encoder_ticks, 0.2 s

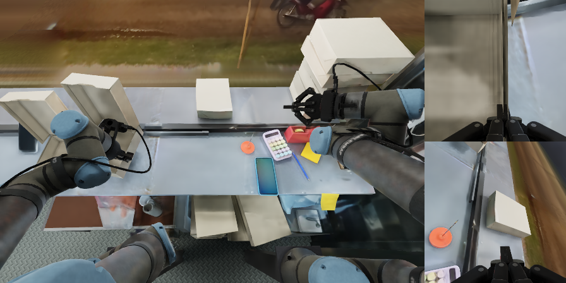R joints -93 -94 -126 -13 136 -94, 521 -274 228, 46 71 -54, 77 0 64, 0. L joints -60 -79 -138 -47 86 41, 389 352 72, 15 -2 -99, -20 -98 -1, 2. Camera 89 -3 737, 49 1 -87, 0 -100 -1
988,980,609,1896,3590,975,0,1365,1146,477,1518,3029,2518,2

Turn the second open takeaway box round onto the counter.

988,980,609,1896,3590,975,0,1408,1104,450,1583,3033,2446,0
